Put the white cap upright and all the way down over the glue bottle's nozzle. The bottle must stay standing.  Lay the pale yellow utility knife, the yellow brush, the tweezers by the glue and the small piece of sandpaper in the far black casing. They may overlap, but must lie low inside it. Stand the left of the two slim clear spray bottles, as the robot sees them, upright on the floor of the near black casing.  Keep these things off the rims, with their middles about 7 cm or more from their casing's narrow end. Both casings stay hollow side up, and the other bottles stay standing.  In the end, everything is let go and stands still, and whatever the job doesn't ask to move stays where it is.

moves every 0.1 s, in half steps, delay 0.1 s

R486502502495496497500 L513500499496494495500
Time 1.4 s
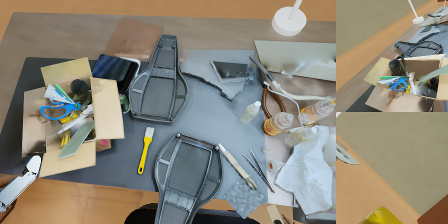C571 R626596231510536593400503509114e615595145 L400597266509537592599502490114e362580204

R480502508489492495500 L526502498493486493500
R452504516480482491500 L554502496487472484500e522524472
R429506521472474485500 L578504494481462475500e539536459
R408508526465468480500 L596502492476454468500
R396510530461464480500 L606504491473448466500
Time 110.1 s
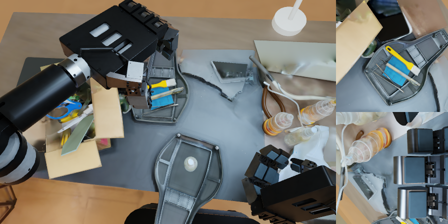C571 R557633262512553584597474502000e622575205 L479606303483597483499517598114e376549237

R500506500
R498504499
R498504499
R500504500
R500504500
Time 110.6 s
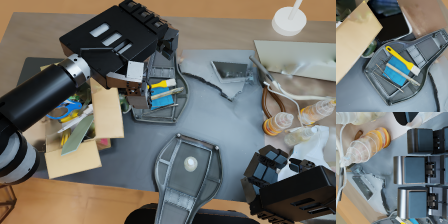C571 R557634263512553584597474502000e622575205 L479606303483597483499517598114e376549237

R500504500
R500506500
R500506500
R500504500
R500504500
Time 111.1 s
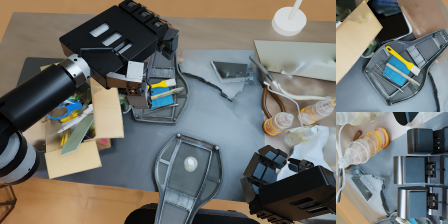C571 R557635263512553584597474502000e622575205 L479606303483597483499517598114e376549237

R500504500
R500506500
R500506500
R498504499
R500504500
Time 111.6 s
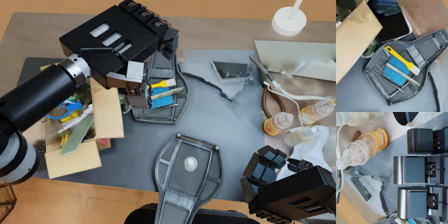C571 R556636263512553584597474502000e622576205 L479606303483597483499517598114e376549237

R500504500
R500506500
R500506500
R500504500
R500504500
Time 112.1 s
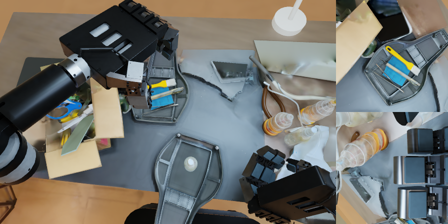C571 R557637263512553584597474502000e622576204 L479606303483597483499517598114e376549237

R500504500
R500506500
R500506500
hold
hold
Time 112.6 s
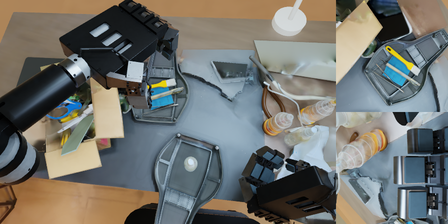C571 R557638263512553584597474502000e621576204 L479606303483597483499517598114e376549237

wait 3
R500502500
R500504500
R500504500
R500504500
R500506500
R500504500
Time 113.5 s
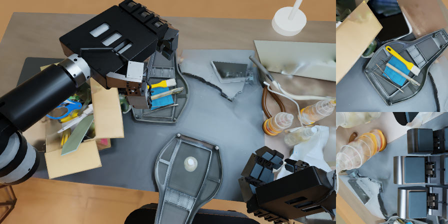C571 R556639263512553584597475502000e621576204 L479606303483597483499517598114e376549237

R500500500
hold
R500498500
hold
R500500500500500500514
R500502500500500500511
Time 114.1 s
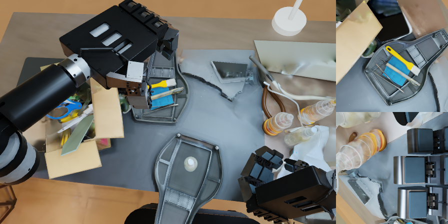C571 R556639263512553584597475502009e621576204 L479606303483597483499517598114e376549237

R500500500
hold
hold
hold
hold
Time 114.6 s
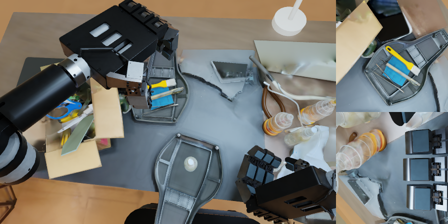C571 R556639263512553584597474502012e621576204 L479606303483597483499517598114e376549237

R500500500500500500512
R500500500500500500512
hold
hold
hold
hold
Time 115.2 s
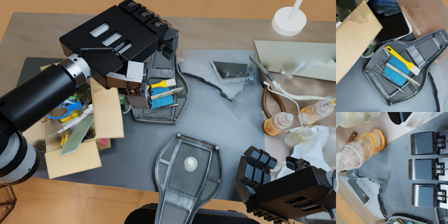C571 R556639263512553584597474502023e621576204 L479606303483597483499517598114e376549237

hold
R500500500500500500505
R500500500500500500505
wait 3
R500494500
R500490500
R500474500
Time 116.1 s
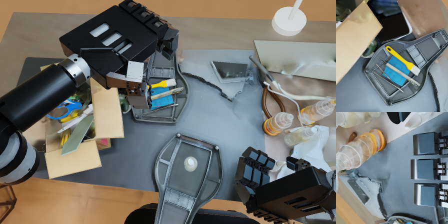C571 R556639262512553584597474502027e621576204 L479606303483597483499517598114e376549237

R500460500
R499454492
R500450483
R499444463
R497440444
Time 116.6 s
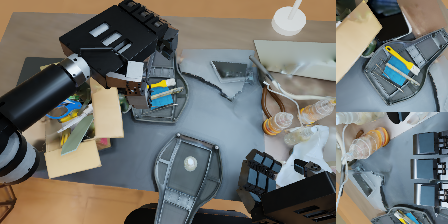C571 R556625258512553584597474502027e624575204 L479606303483597483499517598114e376549237

R498454454
R497468469
R499486484
R501496496
hold
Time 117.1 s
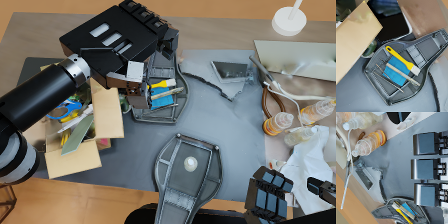C571 R555618250512553584597474503027e627576202 L479606303483597483499517598114e376549237

hold
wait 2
L495504487502504504487
L490508473503508507487
L480518445506516516489
L472524422508522523486
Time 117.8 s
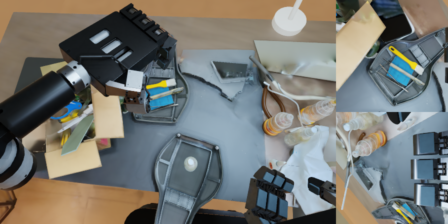C571 R555618250512553584597474503027e627576202 L476608297476596487504514599086e373547237

L466526410510526527489
L465530397511530530486
L463532393510530531489
L463532393510530531486
L463530396511530530489
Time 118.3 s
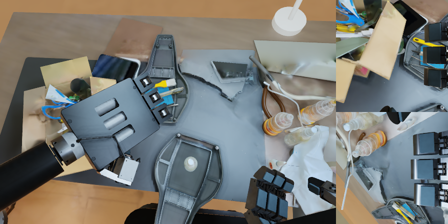C571 R555618250512553584597474503027e627576202 L468615272451587505526509596061e367543237

L466530395509530529486
L461538399508530530489
L457542404511530530488
L447554416511530530490e501530488
L441560424509530529486e497536483
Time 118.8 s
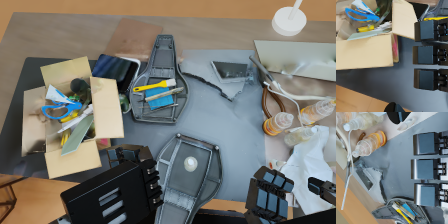C571 R555618250512553584597474503027e627576202 L456627244433566534553511584021e368543237

L440568436508526527500
L446568452507522525500
L458560476504516515500
L473550496501510508500
L485534507501504506500
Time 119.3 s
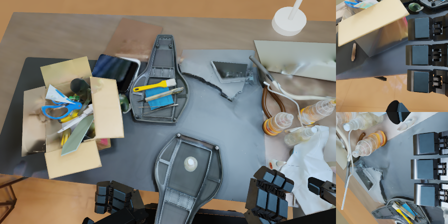C571 R555618250512553584597474503027e627576202 L443642234429551549564517575022e368549235

L495520511
L497510508
hold
hold
hold
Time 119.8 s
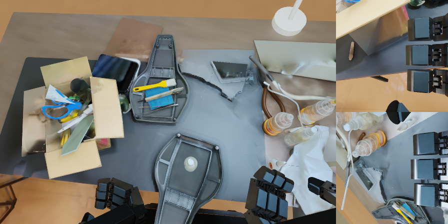C571 R555618250512553584597474503027e627576202 L441646236429550550564518574022e368550234

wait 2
L499500502
L497500505
L498498506
L499498504
L498500503
L497500505
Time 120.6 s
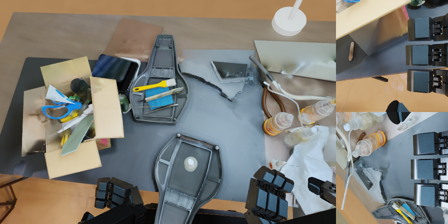C571 R555618250512553584597474503027e627576202 L441646236429550550565518574022e368550234

L497500505
L497500505
L497500505
L498500506e504490508
L499500504e506490509
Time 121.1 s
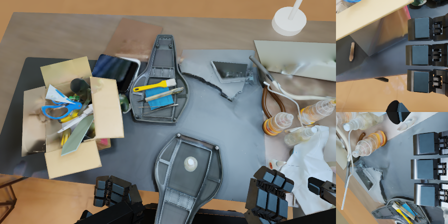C571 R555618250512553584597474503027e627576202 L440646238429550549564518575022e367549234

L499498504
L497498505
L497500505
L498500503
L498500503
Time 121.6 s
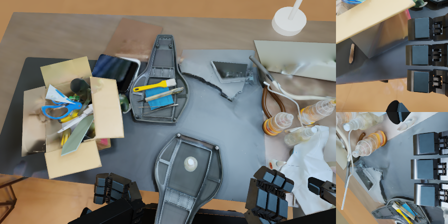C571 R555618250512553584597474503027e627576202 L440646239429550550564517574022e367547235

L497500505
L498498506
L498498506
L497500505
L497500505
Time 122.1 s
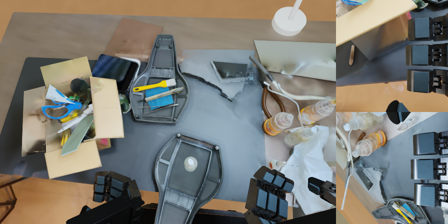C571 R555618250512553584597474503027e627576202 L440646240429550550564517574022e366546235

L497500505e504492505
L498500503
L497500505
hold
L498500503
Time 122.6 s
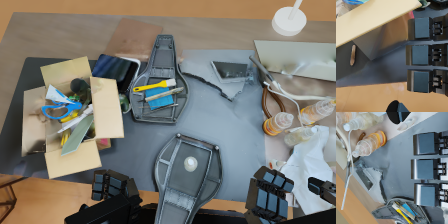C571 R555618250512553584597474503027e627576202 L439646241429550550564518574022e366545236

L499498504
L499498504
L497500505
L497500505
L497498505
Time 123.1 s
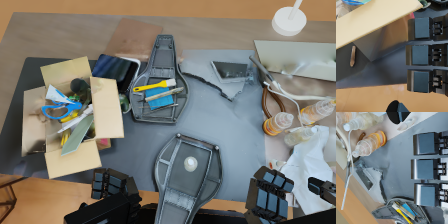C571 R555618250512553584597474503027e627576202 L438646242429550550565518574022e366545236

L498498503
L499500504
L498500506
L497498505
L498498503
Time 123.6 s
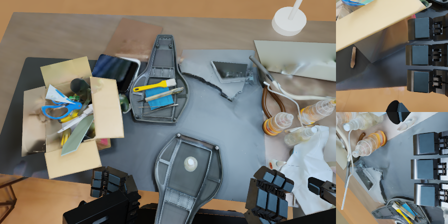C571 R555618250512553584597474503027e627576202 L438645243429550550564518574022e365544236

L498500503
L497500505
L497498505
L497498505
L497500505
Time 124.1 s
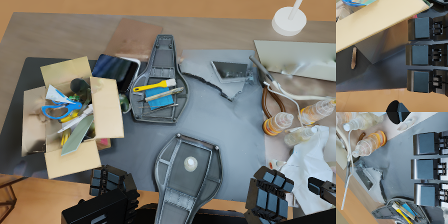C571 R555618250512553584597474503027e627576202 L437645244429550549564518574022e364543236

L499500504
hold
L499498502
L498496503
L498496503
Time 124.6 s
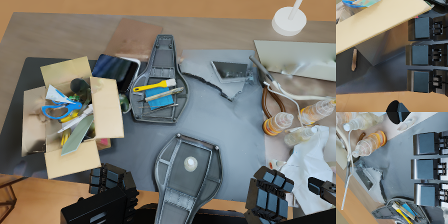C571 R555618250512553584597474503027e627576202 L437645245429550550564517575022e364543236

L499496502
L499496502
L498496503
L498496503
L499496502
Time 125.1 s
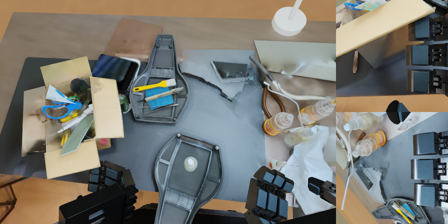C571 R555618250512553584597474503027e627576202 L436644246429550550564517575022e363542236

L499496502
L498496503
L498496503
L499496502
L500496500
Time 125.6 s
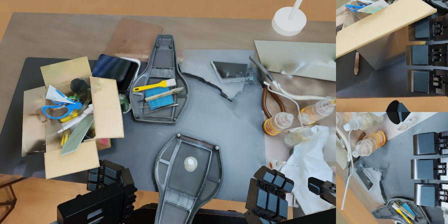C571 R555618250512553584597474503027e627576202 L436642246429550550564517575022e363541236

L500496500
L500494500
L499494502
L499496502
L500496500
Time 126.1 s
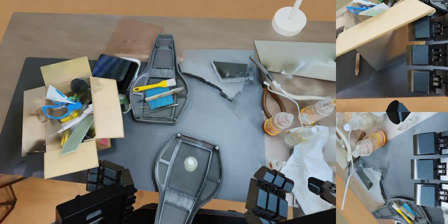C571 R555618250512553584597474503027e627576202 L436641246429550550565517574022e363540236

L498496499
L499496502e492502494
L499496502
L498496499
L500494500
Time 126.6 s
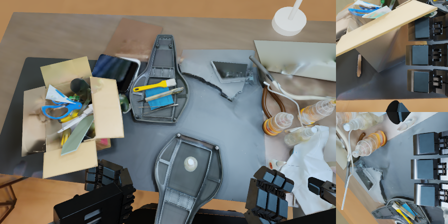C571 R555618250512553584597474503027e627576202 L436640246429550550565518574022e362539236

hold
L500498500
L500496500
L499496502
L499496502
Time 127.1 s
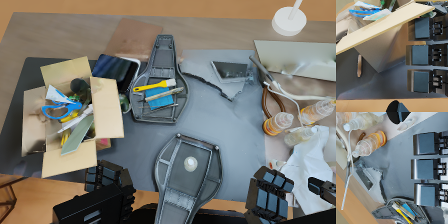C571 R555618250512553584597474503027e627576202 L436639246429550550564517574022e362539236

L500494500
L500494500
L500496500
L500496500
L499496502
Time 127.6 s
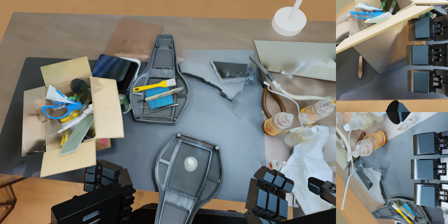C571 R555618250512553584597474503027e627576202 L436638246429550550565517574022e362538236

L499496502
L500494500
L500494500
L500496500
L497496500
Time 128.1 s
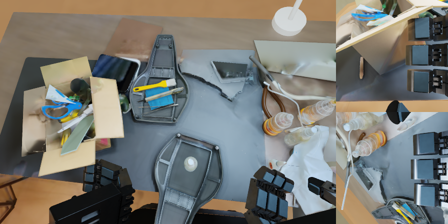C571 R555618250512553584597474503027e627576202 L436636246429550550565517574022e361537237

L499496502
L500498500
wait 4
L500502497
L502506494
L505510479
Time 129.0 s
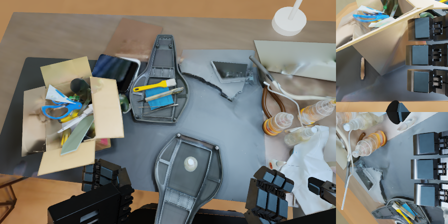C571 R555618250512553584597474503027e627576202 L436636246429550550564517575022e362537237

L508512464
L514510452500500500514
L520506441500500500514
L525504440500502500508
L530504443e534548490
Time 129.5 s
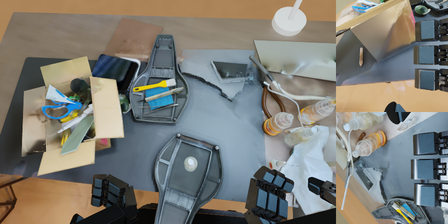C571 R555618250512553584597474503027e627576202 L440638233429549550564517574040e367545236

L523502457e525540488
L513504468
L506502487
hold
hold
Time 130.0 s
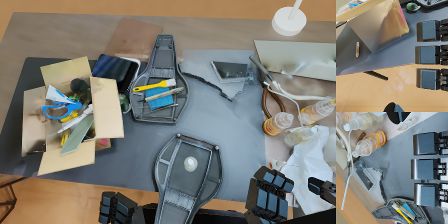C571 R555618250512553584597474503027e627576202 L444639226429550550565518574041e372551235

hold
hold
hold
hold
hold
